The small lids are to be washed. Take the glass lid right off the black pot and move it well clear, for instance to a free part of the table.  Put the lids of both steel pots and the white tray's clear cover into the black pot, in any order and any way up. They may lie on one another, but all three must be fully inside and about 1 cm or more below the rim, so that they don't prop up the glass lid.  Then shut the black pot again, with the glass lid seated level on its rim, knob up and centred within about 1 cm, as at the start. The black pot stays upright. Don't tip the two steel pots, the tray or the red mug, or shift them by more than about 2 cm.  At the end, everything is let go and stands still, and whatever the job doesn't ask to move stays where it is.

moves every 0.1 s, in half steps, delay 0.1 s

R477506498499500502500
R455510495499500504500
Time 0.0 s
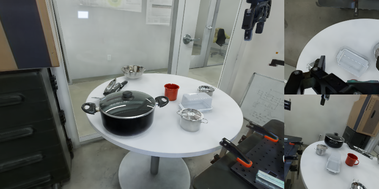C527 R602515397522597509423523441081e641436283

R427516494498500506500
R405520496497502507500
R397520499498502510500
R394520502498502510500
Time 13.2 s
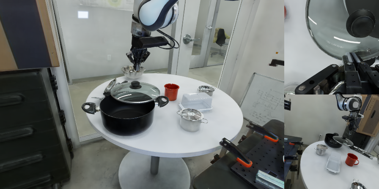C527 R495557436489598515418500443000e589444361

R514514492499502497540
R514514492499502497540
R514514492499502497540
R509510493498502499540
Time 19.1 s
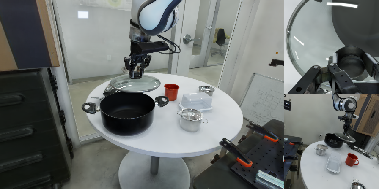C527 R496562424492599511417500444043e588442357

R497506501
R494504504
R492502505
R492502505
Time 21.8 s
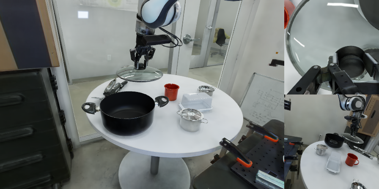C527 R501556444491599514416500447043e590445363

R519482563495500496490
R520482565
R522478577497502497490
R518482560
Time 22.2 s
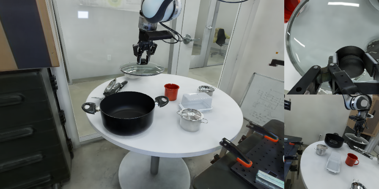C527 R504552455491599514415500447043e590447366

R519486567
R522492571495502496490
R524494582495502496490
R517498567495502496490
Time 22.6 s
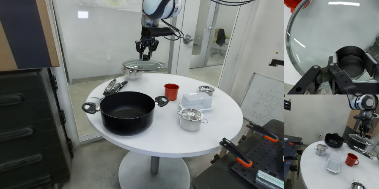C527 R507550466491598515414500449043e590451370

R518510569
R516522570
R519530580495500496490
R512526563
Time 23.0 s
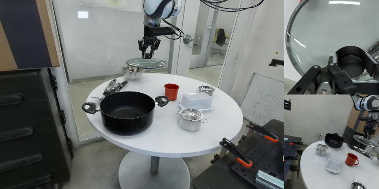C527 R510551476491599515414500450043e590456376

R513540561
R510552557497500497490
R507544543
R508556541
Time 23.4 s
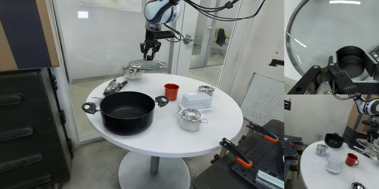C527 R513556486492599515413500451043e588464381

R508564540
R508574535
R508584535
R506592530
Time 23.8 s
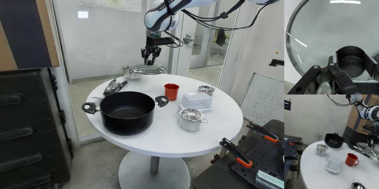C527 R514566491492599514413500451043e587473385

R502594529
R499594525
R497594525
R495566519
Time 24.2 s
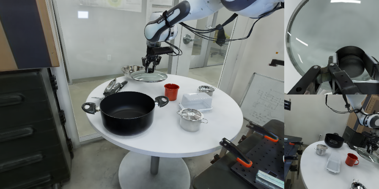C527 R516580493493599512413500451043e585482389

R495560518
R495552513
R496548511
R495536509
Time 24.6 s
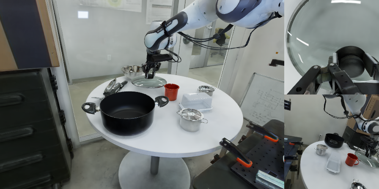C527 R516589495492599512413499451043e585490391

R495534509
R495530509
R495528507
R493524506
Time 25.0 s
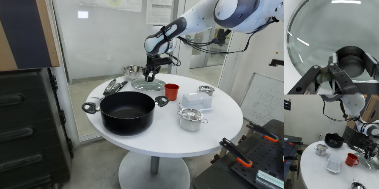C527 R516594495492599512413498451043e584494391

R494524504
R494522504
R494522504
R496522505
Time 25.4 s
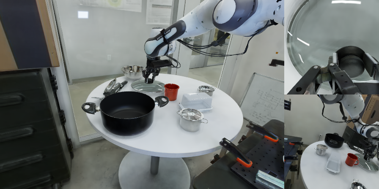C527 R516598495492599511413498451043e584496392

R496516505505498498490
R496512505505498498490
R496506505
R497504503504498495525
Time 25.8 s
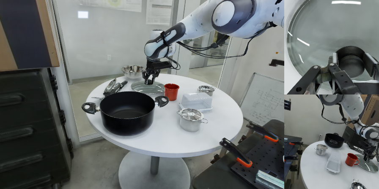C527 R515600495491599512413498451043e584498392

R497502503504498495525
R497502501502498494525
R498506499501498496519
R503516493500498496511
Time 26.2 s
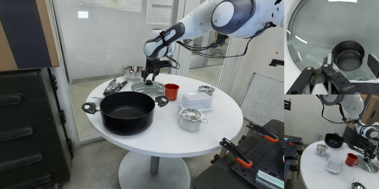C527 R514598497491599514413499451063e583498391

R506520490
R507518492
R505510493
R503504497
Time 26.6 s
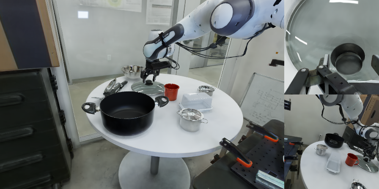C527 R515600496493599514413501450069e583499391

hold
R501496498
R501496498
R501496498
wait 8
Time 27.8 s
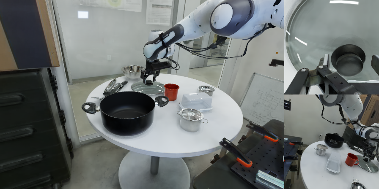C527 R515600496493599514413501450069e583499391

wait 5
R501476496498498499500
R501452496498494499500
R531428493498488499500
R559414486498484499500
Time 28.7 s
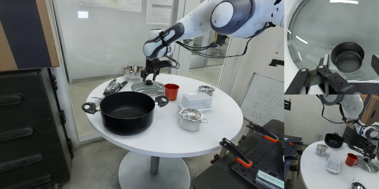C527 R515597496493599514414501449069e583496391

R587426480496484499513
R603442473494484498513
R604458469494484498510
R577476472498488499500
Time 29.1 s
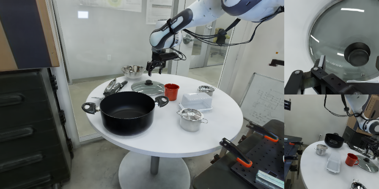C527 R526586496493599511418501443081e590483391

R570484473500488500500
R572488474500488500500
R580488477500486500500
R566488485501488503500
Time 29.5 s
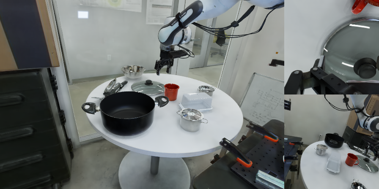C527 R539584492495600507422501438082e596473390

R572486487501488503500
R573488487502488501500
R582488487500488500500
R564490490502490501500
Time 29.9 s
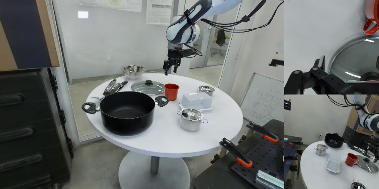C527 R551583489496600505426500433082e602467389

R567490492501490503500
R569490492501488503500
R580490492502488501500
R563492497504490501500
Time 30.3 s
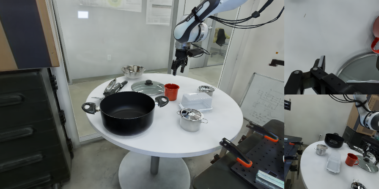C527 R563582486498600502430500429082e607463387

R568492496504490501500
R569492494504488501500
R579492494504488501500
R565492499504490501500
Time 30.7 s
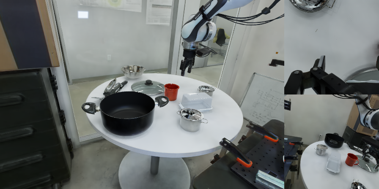C527 R575581484500600500434499425082e612459386

R568494501506490502500
R571494499506488502500
R580496499504488501500
R564496501506490502500
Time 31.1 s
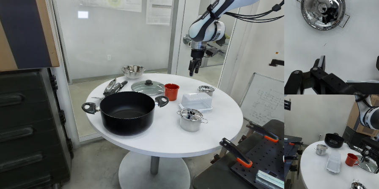C527 R587581481501600498438499421082e617456384

R567498504507492503500
R562498505507492503500
R561500504507492503500
R555500506507494503500
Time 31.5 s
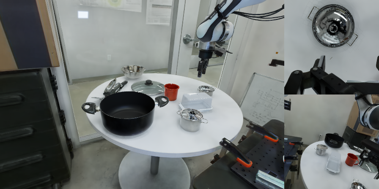C527 R598582479501600497442498419082e621454382

R543498510509496504500
R532502512509498504500
R523504513509498504500
R518506515509500504500
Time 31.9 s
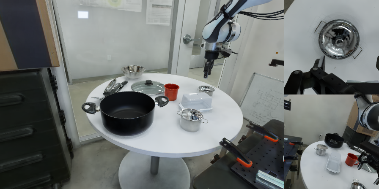C527 R605582477501600497444498417082e624453381

R515506517509500504500
R516506519509500504500
R516504521507500503500
R516504521508500501500
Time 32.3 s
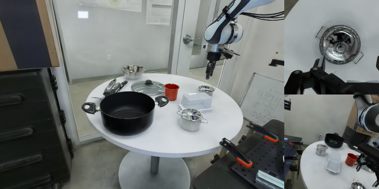C527 R608584476501600497444498417082e625452381

R513504522510500502500
R508502523510500502500
R506502524510500502500
R505500526508502501500
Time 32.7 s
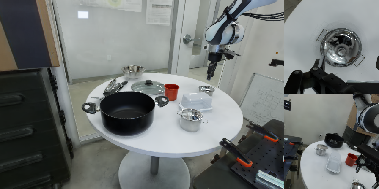C527 R609585476501600497444498417082e626452381

R503498525508502501500
R503498525508502501500
R503498525508502501500
R504498523508502501500
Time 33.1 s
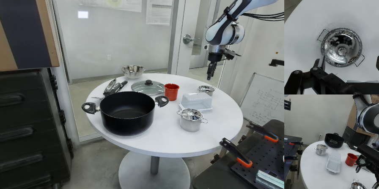C527 R610584477501600498444498417082e626452381

R504500517
R502502511
R500504506
R497504503
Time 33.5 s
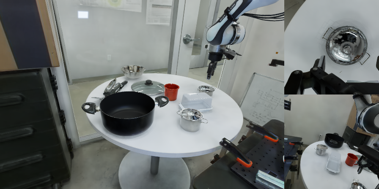C527 R610584479500600501444501417082e626452381

R497504501
R497504501
R497504501
R497504501
R497504501
R497502501
hold
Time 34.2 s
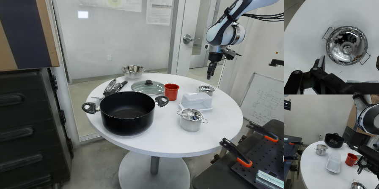C527 R610584479500600501444501417082e626453381

hold
hold
R497516501500500500473
R496534500500500500473
R496550500500500500476
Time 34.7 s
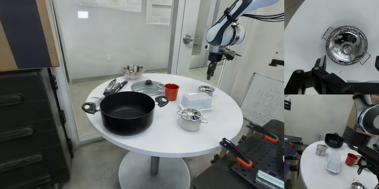C527 R610585479500600501444501417074e626453382

R497560501498500499486
R501556503
R502550505
R503538508
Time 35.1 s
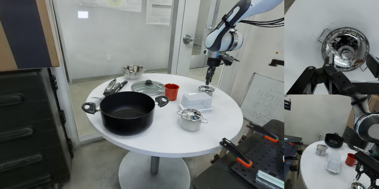C527 R609593478499600500444499417054e626457385

R505532508
R505520508
R505510508
R505504508
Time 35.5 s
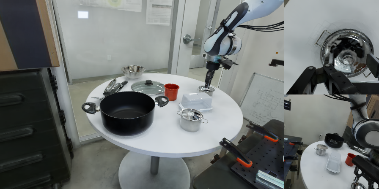C527 R609598478499600500444499417054e626459387

R506500507
R505500504501500496460
R504502501501500498460
R503502499501500498460
